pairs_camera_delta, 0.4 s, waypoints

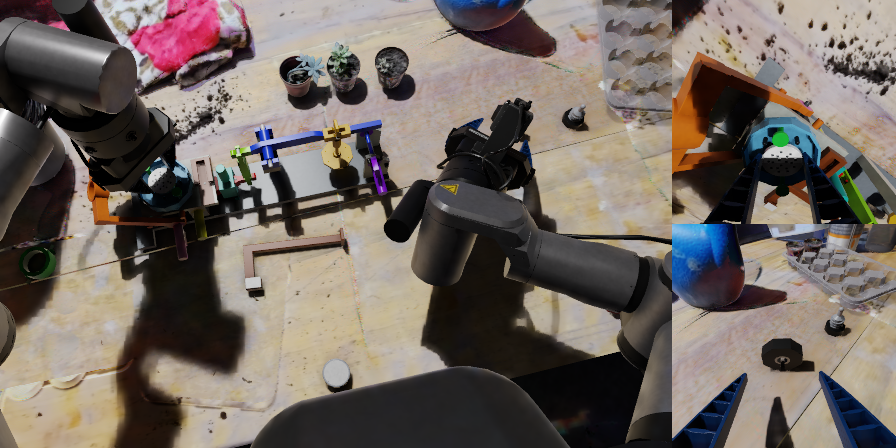R 256 -137 869, 44 -55 71, 86 49 -16, 71. L -253 -67 800, 1 30 95, 61 -76 24, 39. Camera 841, 0 -31 -95

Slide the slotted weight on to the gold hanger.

R: position x=+0 y=+0 z=+0 grip=+1 | L: position x=+1 y=+4 z=+10 rotation rx=-2.2 ry=+1.4 rz=-0.6 grip=-39
